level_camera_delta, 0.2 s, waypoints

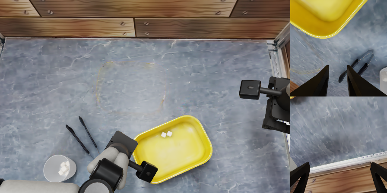R 315 570 157, 0 100 -1, 31 1 95, 89. L -95 648 69, -8 96 27, -52 19 -83, 26. Camera 777, -3 94 33, 100 3 0

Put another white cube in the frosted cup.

R500500500 L524507502499497500502
